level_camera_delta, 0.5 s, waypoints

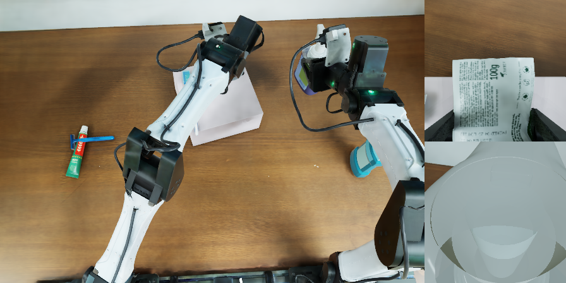R 244 710 478, -26 58 77, 96 3 29, 48. L 8 773 507, -18 82 55, 95 0 30, 51. Camera 899, 0 93 36, 100 0 0

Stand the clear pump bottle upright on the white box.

R501464502508502499456 L500511501498501500460
